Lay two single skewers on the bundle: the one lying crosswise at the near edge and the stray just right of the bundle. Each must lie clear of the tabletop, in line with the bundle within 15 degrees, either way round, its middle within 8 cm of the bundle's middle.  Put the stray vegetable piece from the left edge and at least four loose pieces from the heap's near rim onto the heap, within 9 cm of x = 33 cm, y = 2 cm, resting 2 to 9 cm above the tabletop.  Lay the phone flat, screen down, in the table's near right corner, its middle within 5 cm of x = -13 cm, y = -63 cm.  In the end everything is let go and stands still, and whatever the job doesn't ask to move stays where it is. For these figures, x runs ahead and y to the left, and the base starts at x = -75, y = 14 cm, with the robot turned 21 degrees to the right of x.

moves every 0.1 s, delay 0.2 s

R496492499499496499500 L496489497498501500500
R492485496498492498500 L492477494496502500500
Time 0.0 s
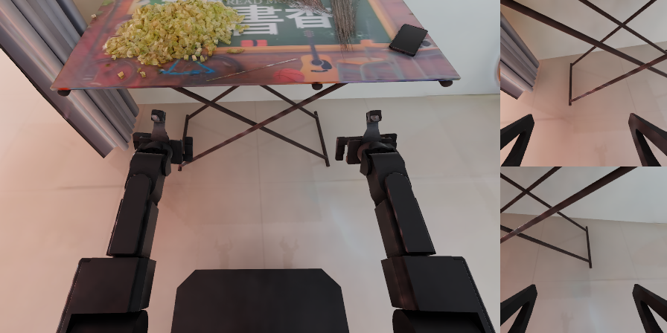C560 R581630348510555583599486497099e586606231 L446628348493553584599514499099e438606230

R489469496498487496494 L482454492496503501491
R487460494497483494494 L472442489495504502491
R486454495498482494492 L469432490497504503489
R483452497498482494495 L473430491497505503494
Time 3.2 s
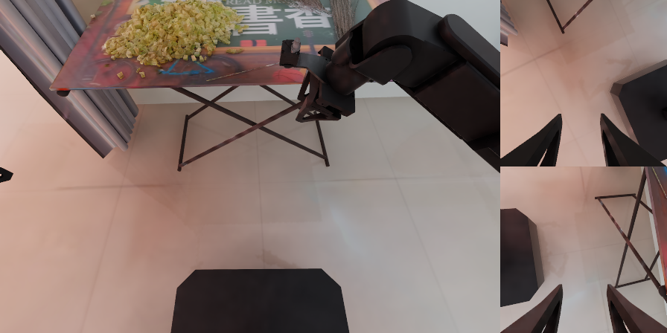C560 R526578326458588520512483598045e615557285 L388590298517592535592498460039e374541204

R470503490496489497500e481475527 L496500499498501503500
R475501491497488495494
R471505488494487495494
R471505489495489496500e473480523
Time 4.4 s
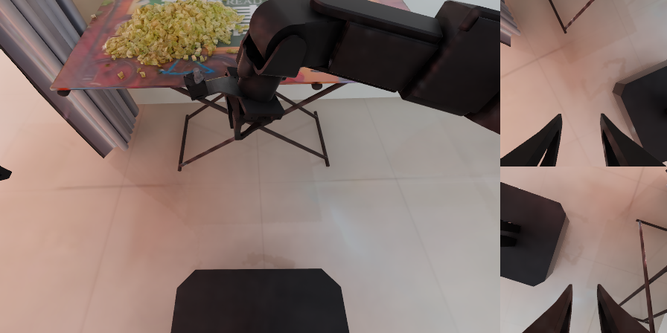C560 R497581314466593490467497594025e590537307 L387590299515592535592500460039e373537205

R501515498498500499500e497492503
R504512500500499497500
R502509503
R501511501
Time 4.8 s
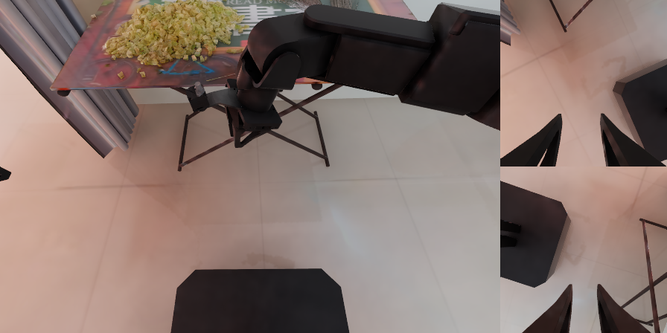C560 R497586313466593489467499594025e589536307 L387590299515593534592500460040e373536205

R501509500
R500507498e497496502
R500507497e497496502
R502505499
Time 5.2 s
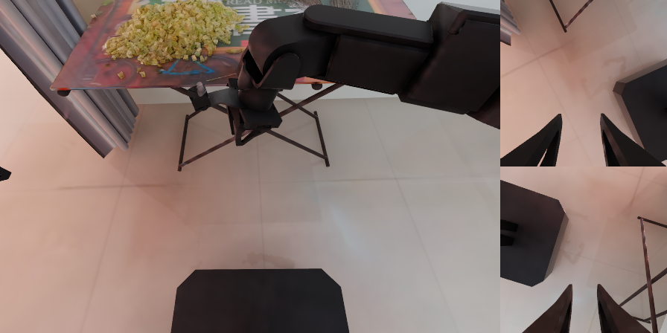C560 R497588314466594490467499595025e589536307 L387590299515593535592500460040e373536205

hold
hold
B505499501
B509498501
B514497501
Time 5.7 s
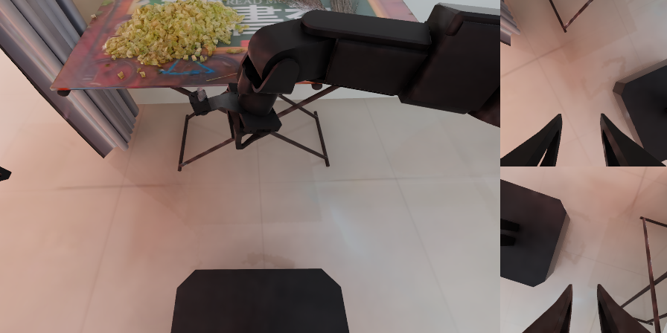C560 R497589314467594489467499594025e589535308 L387590299515593535592500460040e373536205

B518495500
B520495500
B521494501
B521494501
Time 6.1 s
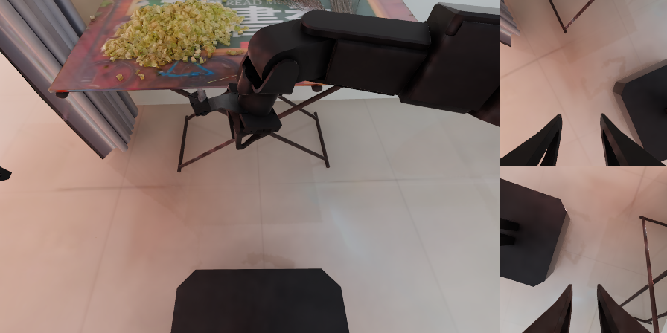C560 R493590317467594489466499594025e584535311 L383590301515593535592500461040e369537207

B520494501
B520495501
B520495501
B520495501
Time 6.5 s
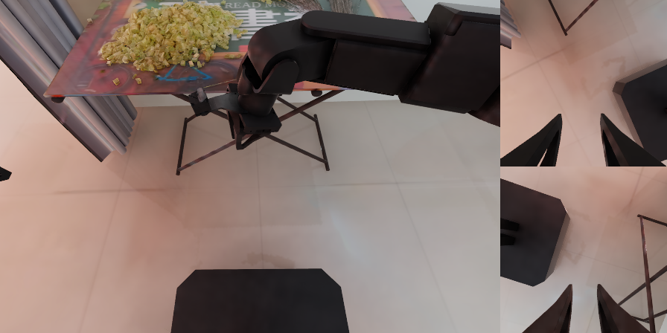C560 R495590316467594489466499594025e586535310 L385591300515593535592500461040e371537207

B520495501
B520494501
B520494500
B520494501
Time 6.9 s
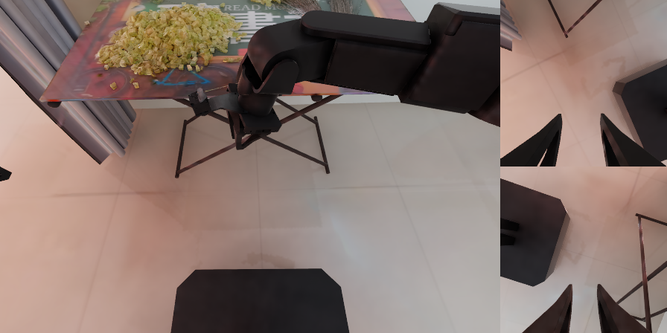C560 R494590316467594489467499595025e585535310 L383591302516593534591500460040e369537208

B521495501
B521495501
B521495501
B520495501
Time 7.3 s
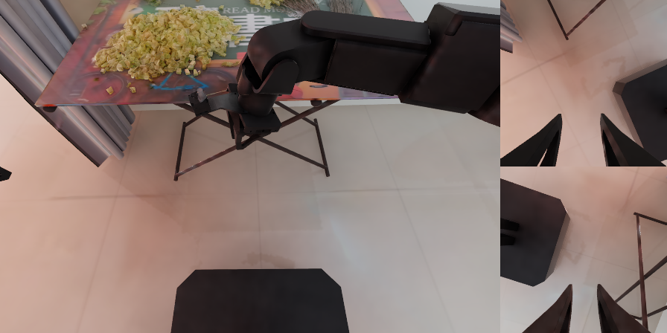C559 R492589317467594489467499594025e583535311 L381590301515593535592500460040e368536207

B520494501
B520494501
B520494501
B520495501
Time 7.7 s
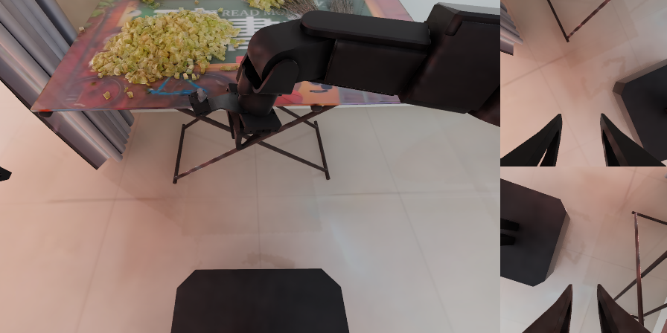C561 R493591314467594489467499594025e584537307 L383592299515593534592500460040e368538205

B520495500
B520495500
B520495501
B521494501
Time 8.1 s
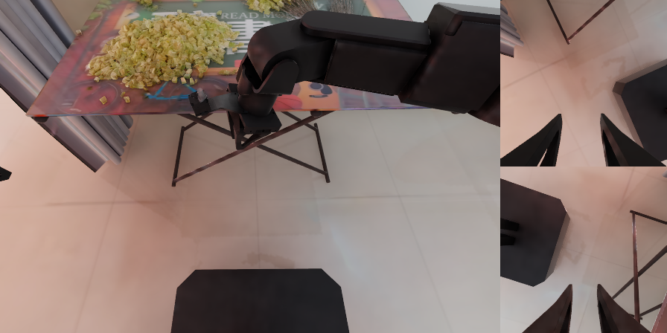C560 R492590316467594490468499595025e583535309 L381590303516593534591500459040e366537209

B521494501
B521494501
B520494501
B520495501
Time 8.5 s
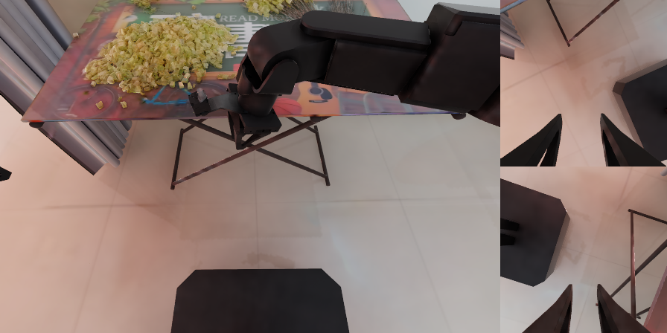C560 R495592315467594489467499594025e586538310 L385593300515593535592500460040e371539206

B520495501
B520495501
B520495500
B520494501
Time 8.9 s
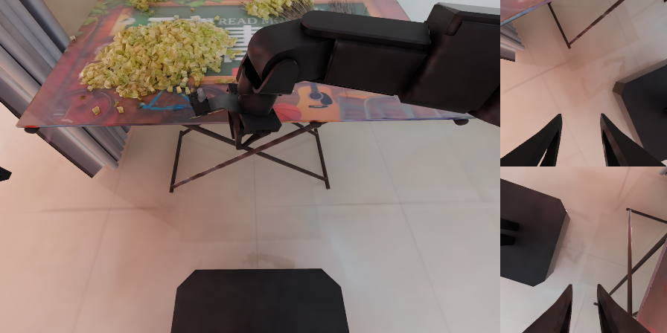C560 R491592316467594489467499594025e582537310 L380592301515593534592500460040e366538208

B520494501
B520494501
B521495500
B521495501
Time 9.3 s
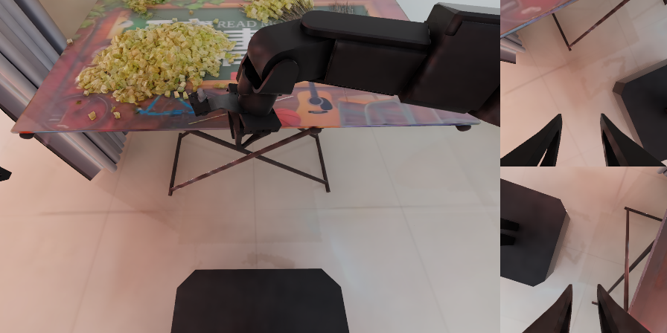C560 R493588316467594489467499594025e585533310 L383589301515593534592500460040e369535207

B521495501
B520495501
B520494501
B520494501
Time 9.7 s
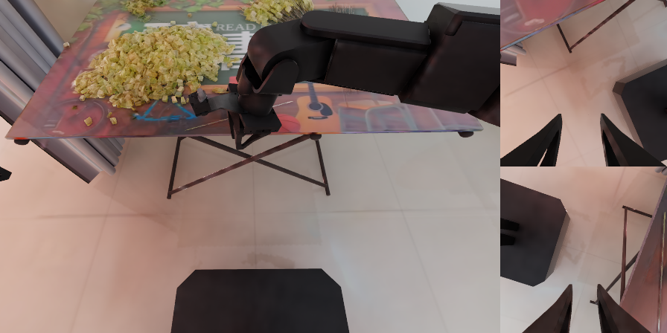C560 R493590315468594489465499594025e584535311 L383590299515593535592500462040e371537205

B520494501
B520494500
B520495501
B520495501
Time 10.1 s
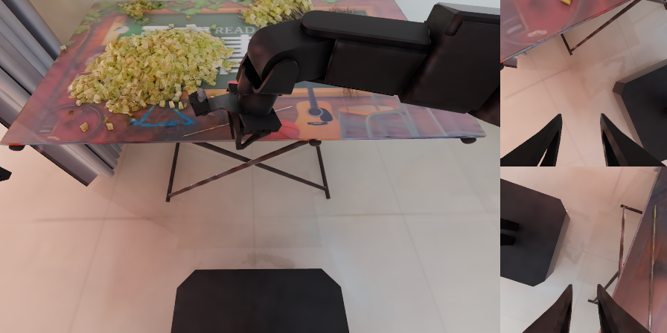C560 R499594314467594489467499594025e590540309 L388595299515593535592500460040e375541205

B520495501
B520495501
B521494500
B521494501
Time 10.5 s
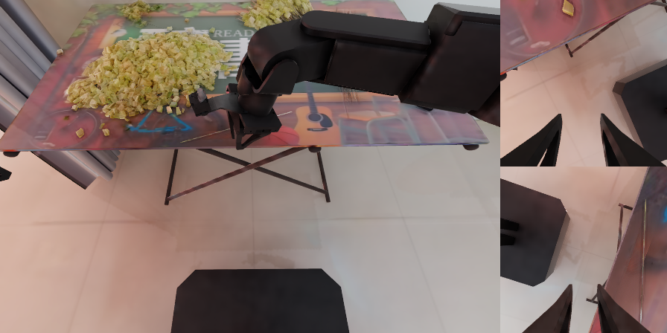C560 R497591314467594489467499594025e588537308 L387592299515593535592500460040e373538205

B521494501
B520494501
B520495501
B520495501
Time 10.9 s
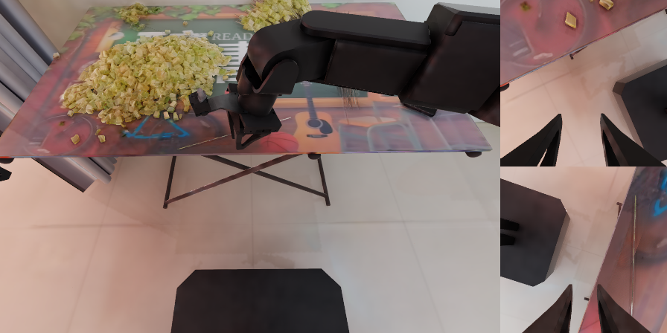C560 R493591312467594489468499595025e585536305 L383591297516593534591500460040e368538204

B520495501
B520495501
B520494500
B520494500
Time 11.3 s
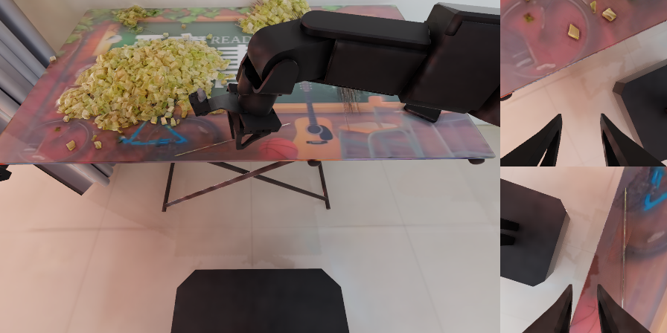C560 R492590320467594489467499594025e583536314 L381591304515593535592500460040e368537211

B520494501
B520495501
B520495501
B520495501
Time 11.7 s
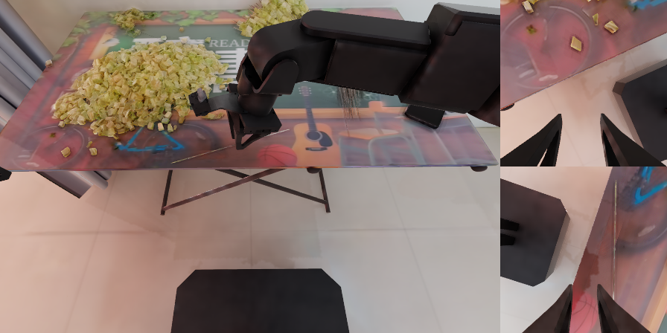C560 R494591313467594489467499594025e585536306 L384591298515593534592500460040e370538204

B521495501
B521494501
B521494501
B521494501
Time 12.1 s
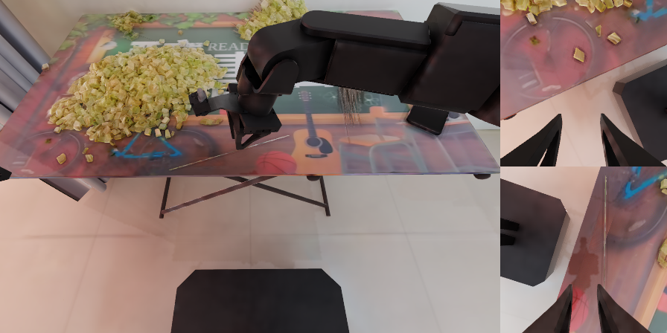C560 R492590318467594489468499595025e584535311 L382591303516593534591500459040e367537210

B520494500
B520495500
B520495501
B520495501
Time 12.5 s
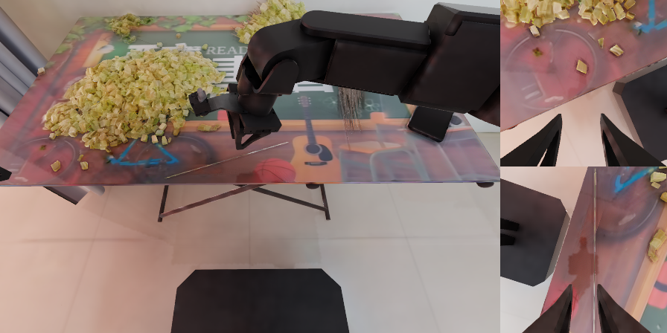C560 R490591318467594489467499594025e581536312 L380591304515593534592500460040e365538210

B520495501
B515496501
B511497500
B506498500
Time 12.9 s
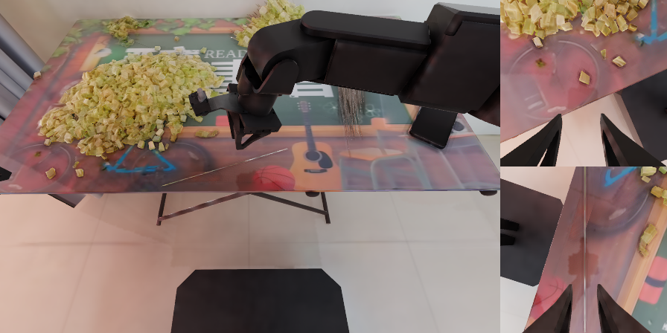C561 R496593311467594489467499594025e587538304 L385594296515593534592500460040e371540202

hold
hold
hold
hold
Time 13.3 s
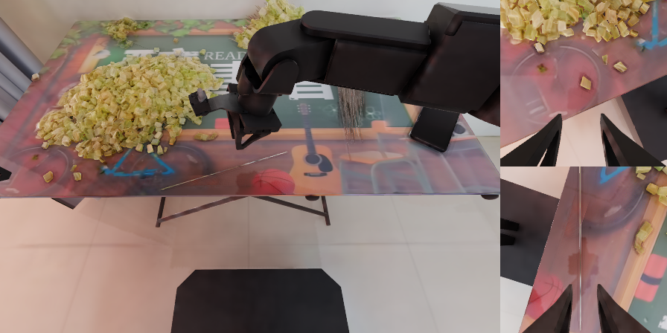C560 R492589315467594489468499595025e583535308 L382589301516593534591500459040e367536207

R496514497
R492528494
R492528490
R492531489497500499500
R492532494
R493528493
